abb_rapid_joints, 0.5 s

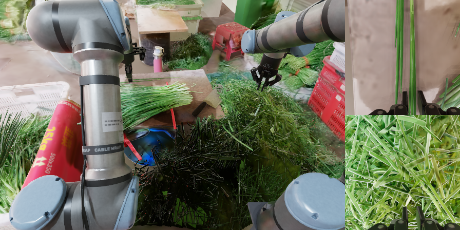R joints -86 -108 -104 -58 90 38, 570 -400 96, -1 0 -100, -57 -82 0, 15. L joints -85 -135 -72 -62 90 87, 758 239 20, 0 0 -100, -99 -14 0, 17. Camera -188 23 658, 72 -1 -69, -1 -100 0
T_ROB_R: MoveAbsJ [-86.2,-108.3,-104.2,-57.9,90.2,38.4], vmax, fine, tool0;
T_ROB_R: g_MoveTo 15.0;
T_ROB_L: MoveAbsJ [-85.0,-135.2,-72.3,-62.3,90.4,87.0], vmax, fine, tool0;
T_ROB_L: g_MoveTo 16.7;

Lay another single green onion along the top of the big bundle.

T_ROB_R: g_MoveTo 14.7;
T_ROB_L: MoveAbsJ [-85.1,-135.6,-72.6,-61.6,90.4,86.9], vmax, fine, tool0;
T_ROB_L: g_MoveTo 16.2;
